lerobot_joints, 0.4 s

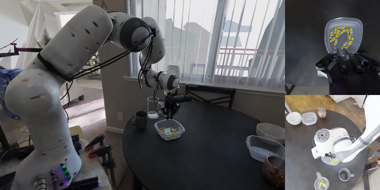R joints -9 48 18 -98 -22 140 -52, 653 76 97, -2 -3 -100, -96 29 1, 25. Camera 21 -518 611, 53 76 -38, 82 -57 1
{"j1.pos": -8.9, "j2.pos": 47.6, "j3.pos": 17.5, "j4.pos": -97.7, "j5.pos": -22.2, "j6.pos": 139.7, "j7.pos": -51.7, "grip.pos": 28}

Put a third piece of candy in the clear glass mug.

{"j1.pos": -10.6, "j2.pos": 47.9, "j3.pos": 19.2, "j4.pos": -98.8, "j5.pos": -22.7, "j6.pos": 142.4, "j7.pos": -52.4, "grip.pos": 28}
